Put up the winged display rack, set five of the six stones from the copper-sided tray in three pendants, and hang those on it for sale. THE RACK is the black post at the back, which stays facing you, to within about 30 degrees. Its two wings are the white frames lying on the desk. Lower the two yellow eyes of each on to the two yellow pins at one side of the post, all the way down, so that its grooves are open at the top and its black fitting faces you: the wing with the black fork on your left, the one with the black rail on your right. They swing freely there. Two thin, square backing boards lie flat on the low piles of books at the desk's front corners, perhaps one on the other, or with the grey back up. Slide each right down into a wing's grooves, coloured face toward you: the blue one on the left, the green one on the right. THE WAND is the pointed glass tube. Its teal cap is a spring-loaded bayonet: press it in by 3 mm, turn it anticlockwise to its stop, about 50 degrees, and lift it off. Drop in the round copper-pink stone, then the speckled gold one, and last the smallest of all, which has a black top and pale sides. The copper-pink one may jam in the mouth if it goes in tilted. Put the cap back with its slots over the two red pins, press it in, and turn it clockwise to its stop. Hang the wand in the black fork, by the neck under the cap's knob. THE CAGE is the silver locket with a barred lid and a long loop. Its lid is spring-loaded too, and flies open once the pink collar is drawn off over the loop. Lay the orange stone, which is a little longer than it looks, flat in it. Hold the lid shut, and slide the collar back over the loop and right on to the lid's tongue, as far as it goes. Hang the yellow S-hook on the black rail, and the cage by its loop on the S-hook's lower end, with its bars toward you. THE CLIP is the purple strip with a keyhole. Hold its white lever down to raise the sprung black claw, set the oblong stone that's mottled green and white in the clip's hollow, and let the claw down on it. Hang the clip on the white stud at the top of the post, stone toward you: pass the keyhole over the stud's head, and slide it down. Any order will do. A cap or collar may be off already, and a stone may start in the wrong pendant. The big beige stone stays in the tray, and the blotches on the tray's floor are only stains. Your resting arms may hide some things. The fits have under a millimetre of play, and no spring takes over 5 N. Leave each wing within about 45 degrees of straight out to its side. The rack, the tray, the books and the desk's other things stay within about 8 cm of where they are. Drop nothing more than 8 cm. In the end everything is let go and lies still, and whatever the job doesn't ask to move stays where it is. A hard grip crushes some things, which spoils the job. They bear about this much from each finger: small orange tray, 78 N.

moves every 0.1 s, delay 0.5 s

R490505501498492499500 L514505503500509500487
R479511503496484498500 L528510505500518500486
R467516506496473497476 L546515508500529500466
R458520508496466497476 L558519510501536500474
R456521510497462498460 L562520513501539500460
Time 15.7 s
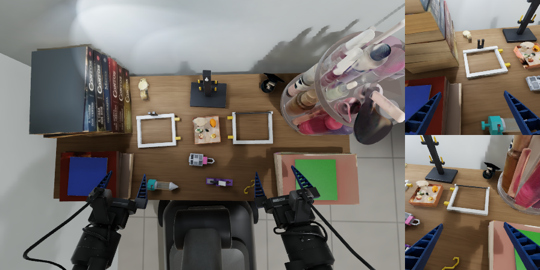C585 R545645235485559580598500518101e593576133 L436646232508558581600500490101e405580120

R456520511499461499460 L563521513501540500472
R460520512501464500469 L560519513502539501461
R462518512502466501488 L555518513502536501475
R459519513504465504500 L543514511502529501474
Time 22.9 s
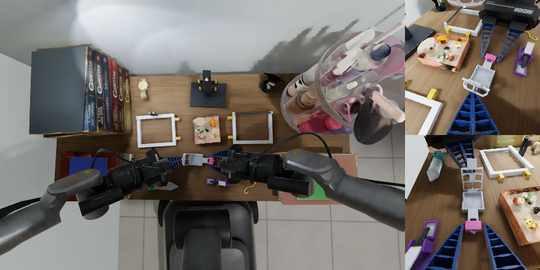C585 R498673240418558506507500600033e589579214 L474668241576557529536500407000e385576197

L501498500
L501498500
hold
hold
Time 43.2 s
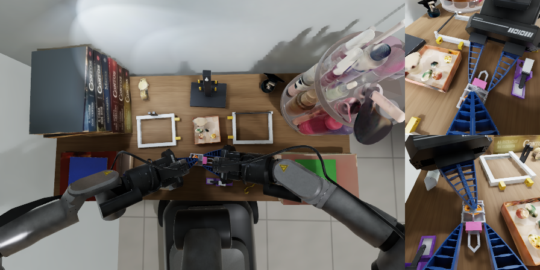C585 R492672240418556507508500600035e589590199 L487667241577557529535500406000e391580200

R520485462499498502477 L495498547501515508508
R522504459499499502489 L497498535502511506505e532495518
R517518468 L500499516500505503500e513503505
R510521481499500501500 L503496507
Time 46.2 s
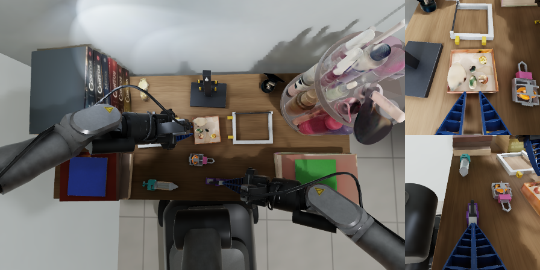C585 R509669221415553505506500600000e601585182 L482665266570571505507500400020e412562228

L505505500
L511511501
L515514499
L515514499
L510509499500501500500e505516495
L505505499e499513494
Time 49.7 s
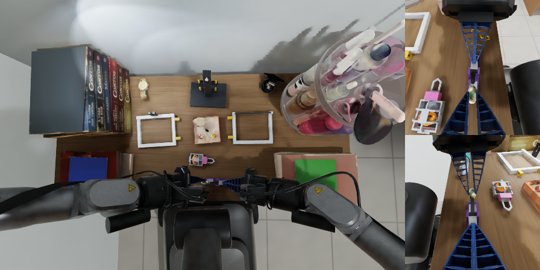C585 R509670221415553505506500600000e600586181 L494667221571571501501501400010e401567220

hold
L500502501
L501504500
L501504499
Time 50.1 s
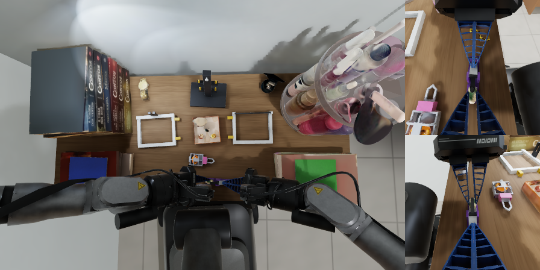C585 R509670221415553505506500600000e600586181 L497670221570571501500501400010e405570221

L501504499
L501505500
L501503500
L501501500500500500514
L500500499500500500508
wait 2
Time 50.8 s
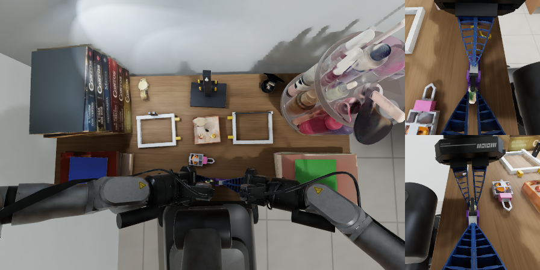C585 R509670221415553505506500600000e600586181 L497672221570571501501500400010e405571221

hold
hold
R500496500 L495496500
R501493499 L491492501
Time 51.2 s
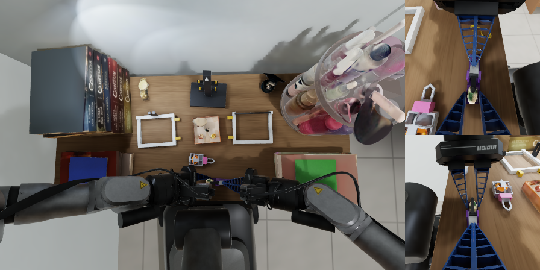C585 R509670221415553505506500600000e600586181 L498672221570571501501500400019e405572221

R501494500 L493494501
R500494500 L494493500
R498492500 L492491499
R498494501 L493493501
R498495501 L497497500
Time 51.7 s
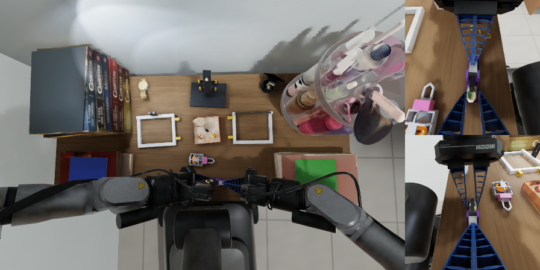C585 R509669221415553505506500600000e601585181 L497671221570571501501500400018e404571221

R497494501
R497493501
R497493501
R496493502
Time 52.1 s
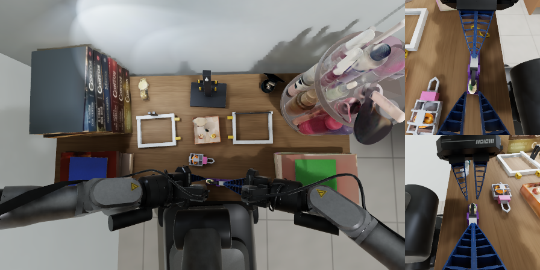C585 R509667221415553505506500600000e602584182 L494668221570571501502500400018e401568220

R496493502
R496493502
R497495502
R497496502
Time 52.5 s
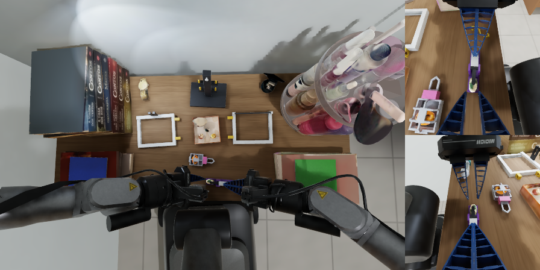C585 R509666220416554505506500600000e603583182 L493668221570571501501500400018e401567220

R497497502
R497497502
R497496502
R498497501
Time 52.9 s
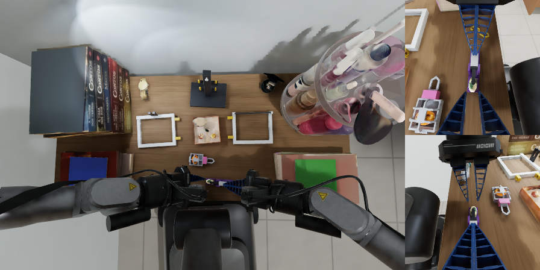C585 R509664220416554505506500600000e604582182 L493668221570571501501500400018e401567220

R499498501
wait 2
L497494507497494503500
L493489513495489505500
L491486519494486507500
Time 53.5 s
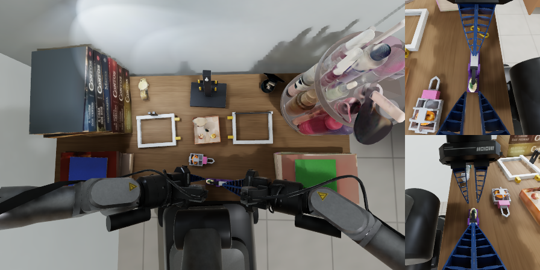C585 R508664220415553505506500600000e604582182 L493668221570571501501500400018e401566221

L489487518493484508500
L488485522492481509500e506472510
L486484525490478510500e505472508
L484485532488472512509
L482487537487468514509
L480492538486467515509
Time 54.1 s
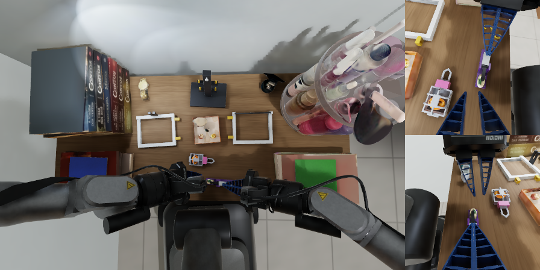C585 R508664221415553505506500600000e604582182 L490664226564576506518492402018e403559224

L480495538486467515500
L480499538486467515500
L481501538486468515500
L480509538485466515500e519525506
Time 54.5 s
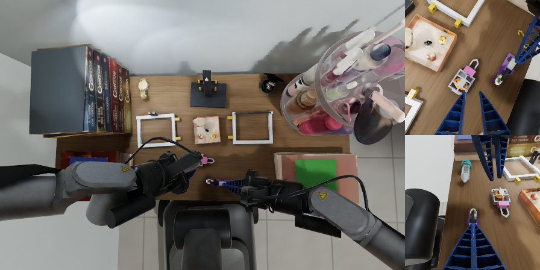C585 R508664221415553505506500600000e604582182 L483658237547587512554482418024e407547229

L482516539484464515500e520545504
L488518526487472511500
L494515517491481507500
L498509507496491503500e510521498
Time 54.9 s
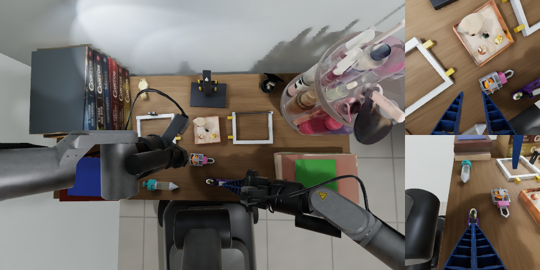C585 R508664221415553505506500600000e604582182 L473658251521597508589484458030e418540233

L500504501499497501500e500511498
L502501497
hold
hold
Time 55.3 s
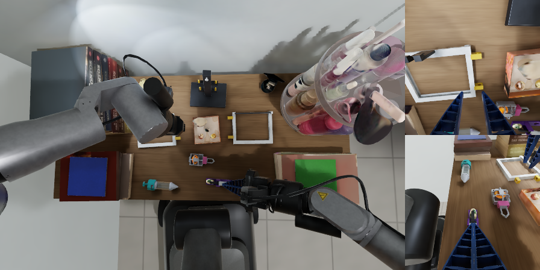C585 R508664221415553505506500600000e604582182 L465663265501600494600499501030e426551235

hold
L501510498
L501519497
L502522495
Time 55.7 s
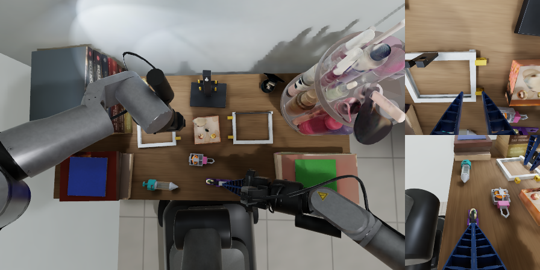C585 R508664221415553505506500600000e604582182 L465664267500600492600500506030e429556235

L500522496e501523494
L500515498e499519494
L502508496
L502502499500500499471
L501501499500500499471
L501501500500500500484
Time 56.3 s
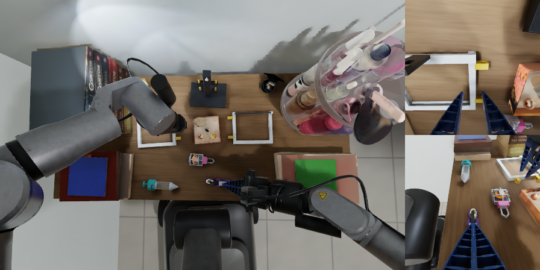C585 R508664221415553505506500600000e604582182 L465671266500600492600501506030e430561234

L501500500500500500491
L501500500500500500491
L500500500500500500491
hold
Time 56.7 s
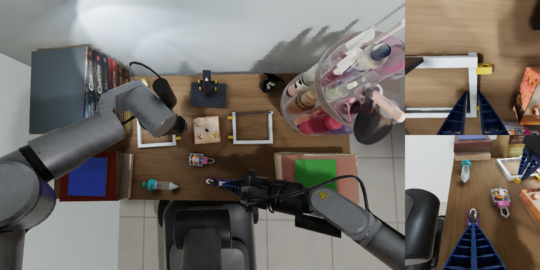C585 R508664221415553505506500600000e604582182 L465674265500600491600500506014e430565233

L501493500
L501485500
L499474502
L500468503
L510468514510501499491
L518469524520501499491e488475502
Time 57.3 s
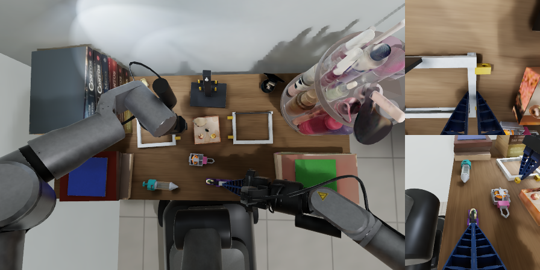C585 R508664221415553505506500600000e604582182 L465674265500600491600500507010e430564233

L519475525526503500491e488479501
L519481523529504499491
L516486517529504499491
L512487515529504500491
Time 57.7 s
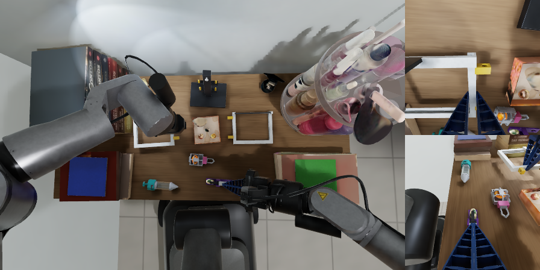C585 R508664221415553505506500600000e604582182 L466664266500600494600500507010e426558234

L511489514530504500491e495528494
L512491512530504500491e496543491
L512494508530502499491
L513493509531502499491
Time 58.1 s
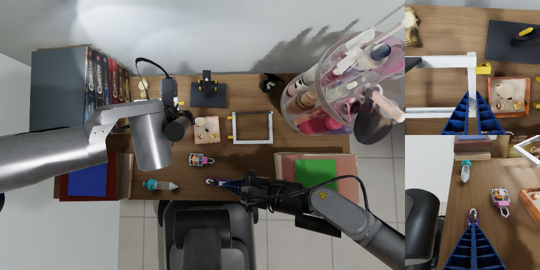C585 R508664221415553505506500600000e604582182 L474655277501595532600498505010e423551234

L511494508531503500491e510553480
L509493509532503500491e509557473
L506497509528501499491
L507498512526501500491
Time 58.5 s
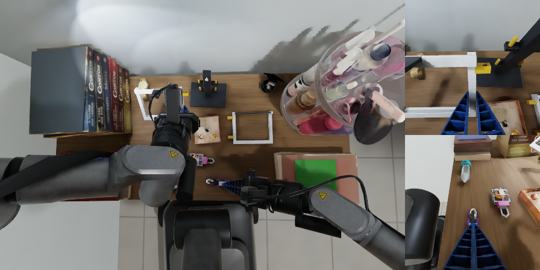C585 R508664221415553505506500600000e604582182 L478648285502570571600498499010e422561232

L505497516517501500491e514528480
L503500517509501500491e504520484
L499500521504499500491
L501500522
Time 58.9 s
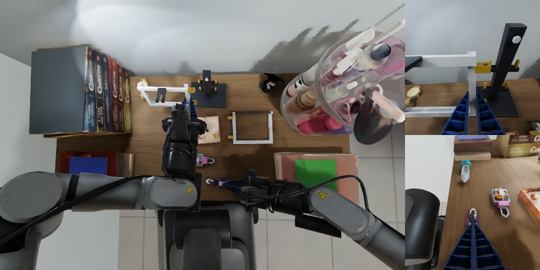C585 R508664221415553505506500600000e604582182 L483644289506530595600498494010e427580225

L502498513
L500498505e498503497
Le497504496
hold
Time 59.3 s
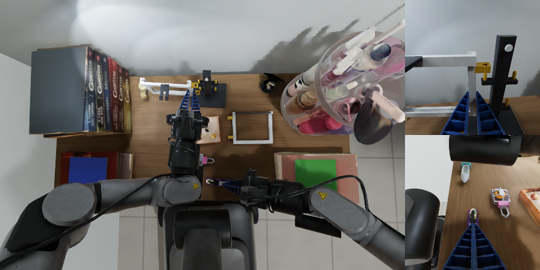C585 R508664221415553505506500600000e604582182 L485643296508508599600500492010e432590218

L498499501
L499499501
hold
hold
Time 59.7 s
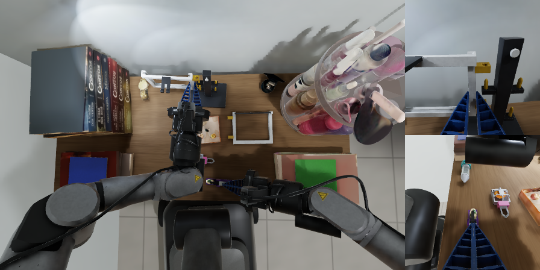C585 R508664221415553505506500600000e604582182 L486642300508508599600500492010e434590218

hold
L501501500
L503502500
L505502500499501499491
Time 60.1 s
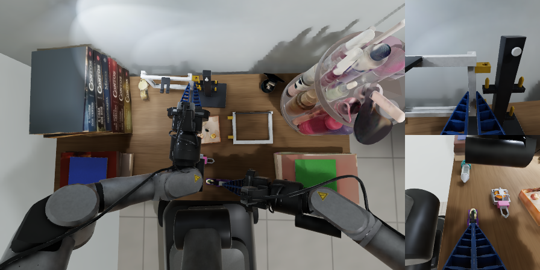C585 R508663221415553505506500600000e604582182 L485643300508508599600500492010e434591218

L506502500
L503502500e498506494
L502501500e498507493
L500504499
L500504499
L501504499
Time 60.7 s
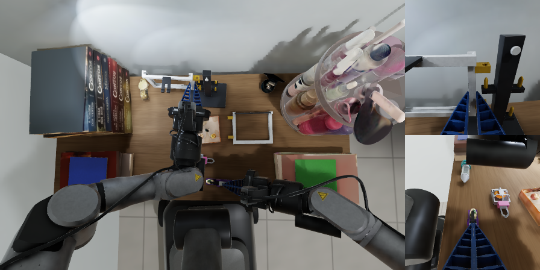C585 R508663221415553505506500600000e604582182 L486643301508508599600500492010e434591217

L502504499
L502505499
L502506498
L502509498
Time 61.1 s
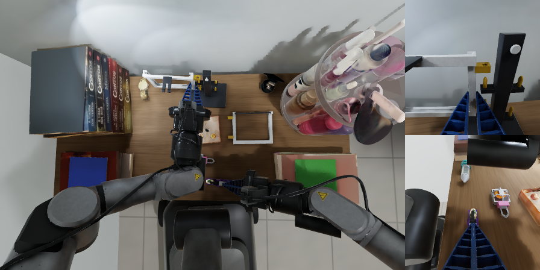C585 R508663221415553505506500600000e604582182 L486644301508508599600500492010e434593216

L502511497
L502514496
L502516496
L502519495497501501491
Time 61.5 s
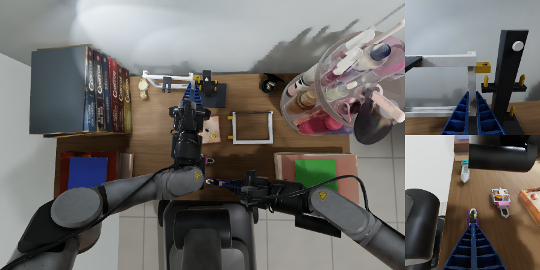C585 R508663221415553505506500600000e604582182 L486644301508508599600500492010e435593215

L503520494496501501491e503509490
L503509495e501506493
L501504498
L501502498
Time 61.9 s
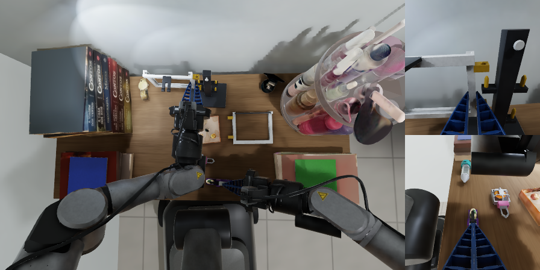C585 R508663221415553505506500600000e604582182 L486645302507505600600500493011e437594214

L502502498
L502502498
L501502498
L502502498
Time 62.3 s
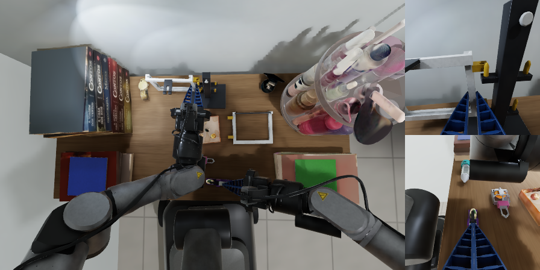C585 R508663221415553505506500600000e604582182 L486650301508508599600501492011e438596212

L501501499
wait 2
L501495500
L500490500
L500486501
L499484503
L498484503
L497484503
L497489503
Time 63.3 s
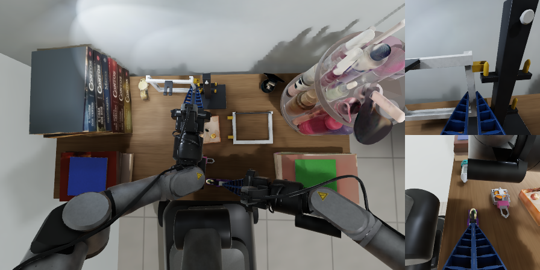C585 R508663221415553505506500600000e604582182 L487650300508510599600500492011e437596212

L497494504
L497496504
L497496503
L497497503
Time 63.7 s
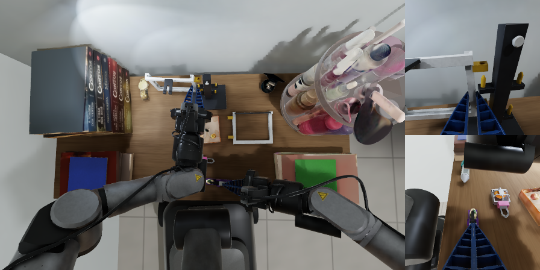C585 R508663221415553505506500600000e604582182 L487645300509510599600500491010e434594214

L497497503
L498497503
L499498502
hold
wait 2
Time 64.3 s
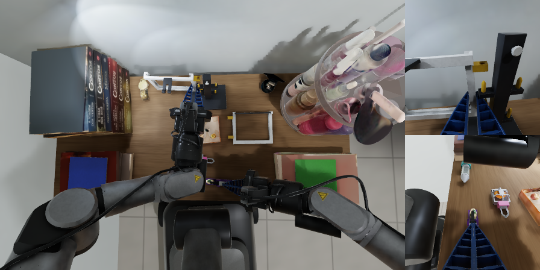C585 R508663221415553505506500600000e604582182 L487644300508510599600500491010e433594215

hold
L500500496501498501491
L500501492501495503491
L502503489501494503491
L502503490501494503491
L501503494500496502491
L501503497
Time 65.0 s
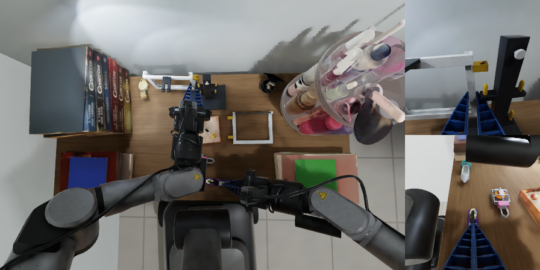C585 R508663221415553505506500600000e604582182 L486643301507509599600501493010e433594215

L500504499
L501505499
L502505498
L502505498
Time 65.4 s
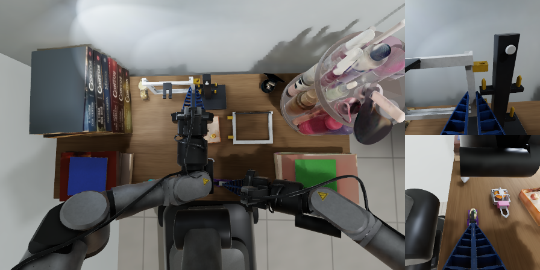C585 R508663221415553505506500600000e604582182 L486643298499507600600506501010e438596213

L502506498
L503507498
L503509498
L502511497
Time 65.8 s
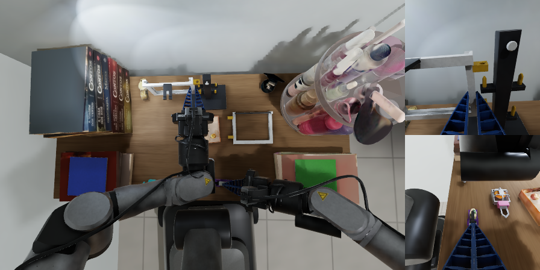C585 R508663221415553505506500600000e604582182 L486644298497507600600506502010e439596212

L502514496
L502517496
L502519495497502500491
L502520494497502500491
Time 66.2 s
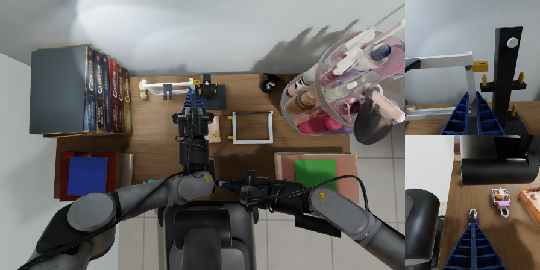C585 R508663221415553505506500600000e604582182 L486644298497505600600506502010e440597211

L503509496
L503504497
L503502498
L503502498
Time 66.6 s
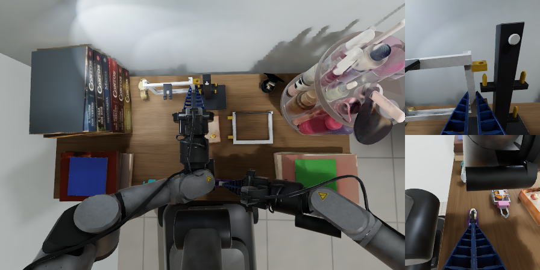C585 R508663221415553505506500600000e604582182 L486647298497505600600506502011e442598210

L503502498
L503502498
L502502498
L501501499
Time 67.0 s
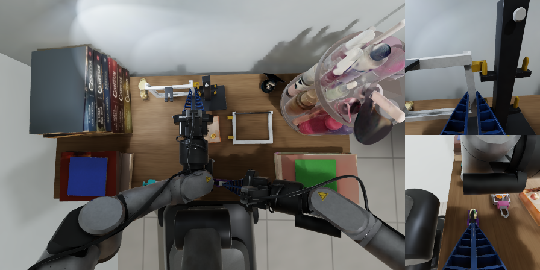C585 R508663221415553505506500600000e604582182 L486650298498506600600506502011e443598209

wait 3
L501496499
L501490500
L499486502
L496484504
L494484504
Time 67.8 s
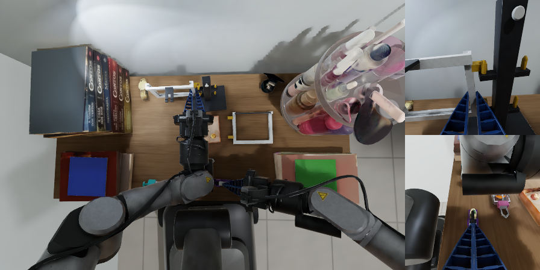C585 R508663221415553505506500600000e604582182 L486650297498506600600506501011e443598209

L494484504
L495488504
L495494504
L495496504
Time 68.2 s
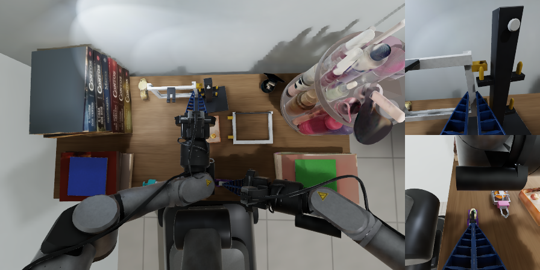C585 R508663221415553505506500600000e604582182 L488648296500508600600505499011e441598210

L495496504
L495496504
L495496504
L496498503
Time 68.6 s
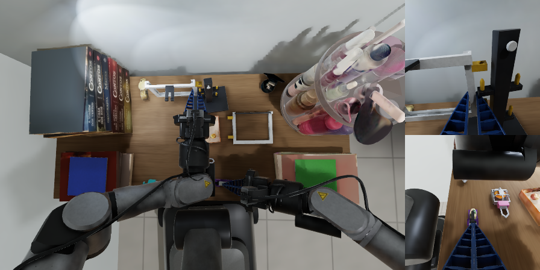C585 R508663221415553505506500600000e604582182 L488644296500508600600505499011e438596212

L497499502
L498499501
hold
hold
hold
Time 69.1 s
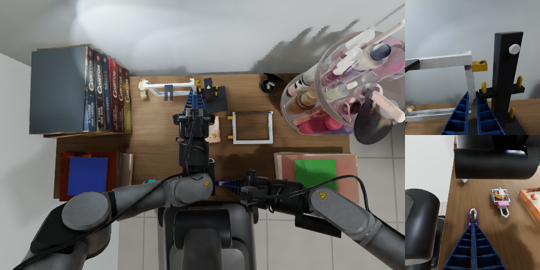C585 R508663221415553505506500600000e604582182 L487643297500507600600505500011e438596212

L501500497500498501491
L502501495500496501491
L504502492500495500491
L503502492500495500491
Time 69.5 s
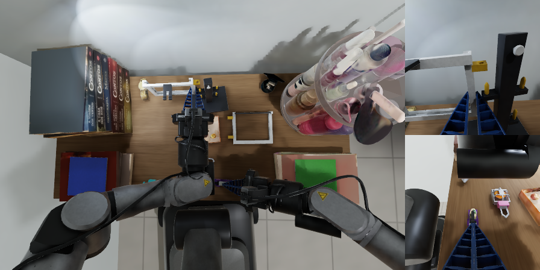C585 R508663221415553505506500600000e604582182 L486643297499507600600505501011e438596212

L503502492500496501491
L502502493500496501491
L502503495
L502503497
L501503499
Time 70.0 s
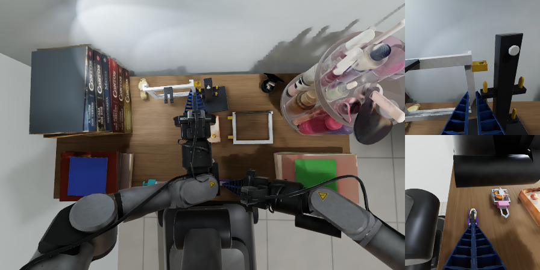C585 R508663221415553505506500600000e604582182 L487643295493506600600507506011e441597211

L501504499
L501505499
L502505498
L503505498
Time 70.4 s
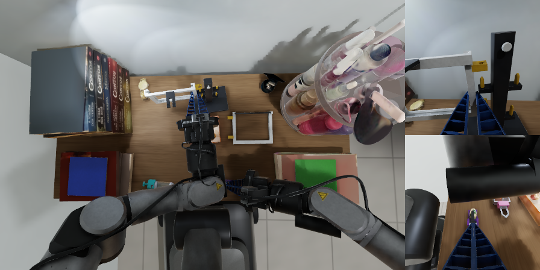C585 R508663221415553505506500600000e604582182 L487643294489506599599508511011e445598209

L503506498
L503509498
L501510498
Re500500500 L501510498e501505492
